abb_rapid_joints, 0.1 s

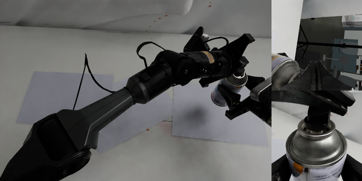R joints -12 98 -40 -67 -58 30, 407 -227 182, 76 61 -23, 63 -77 7, 60. L joints -49 134 -129 -27 26 -58, 422 -229 257, 47 -79 -40, 14 -38 91, 0. Camera 15 -8 725, 53 6 -85, 10 -99 0
T_ROB_R: MoveAbsJ [-11.9,98.4,-40.4,-66.8,-57.9,29.9], vmax, fine, tool0;
T_ROB_R: g_MoveTo 60.2;
T_ROB_L: MoveAbsJ [-48.5,134.2,-129.3,-27.4,25.7,-57.8], vmax, fine, tool0;
T_ROB_L: g_MoveTo 0.0;

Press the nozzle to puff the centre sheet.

T_ROB_R: MoveAbsJ [-12.2,100.4,-39.1,-65.9,-55.5,30.7], vmax, fine, tool0;
T_ROB_R: g_MoveTo 19.4;
T_ROB_L: MoveAbsJ [-49.6,133.5,-130.8,-28.0,28.1,-58.3], vmax, fine, tool0;
